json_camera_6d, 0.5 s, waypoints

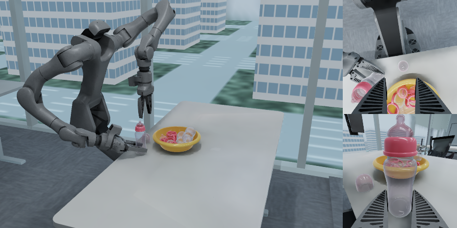R -155 178 1905, 86 19 47, 40 31 -86, 64. L -143 -3 1966, 0 94 34, 49 -30 82, 74. Camera 848, 0 -94 -34
{"right": {"position": [-0.155, 0.178, 1.905], "rotation": [0.307, -0.933, -0.187, 0.404, 0.306, -0.862], "gripper": 0.064}, "left": {"position": [-0.143, -0.003, 1.966], "rotation": [-0.871, -0.166, 0.462, 0.491, -0.296, 0.820], "gripper": 0.074}}

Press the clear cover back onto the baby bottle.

{"right": {"position": [-0.155, 0.178, 1.905], "rotation": [0.307, -0.933, -0.187, 0.404, 0.306, -0.862], "gripper": 0.047}, "left": {"position": [-0.143, 0.087, 2.010], "rotation": [-0.990, -0.044, 0.135, 0.142, -0.335, 0.932], "gripper": 0.079}}
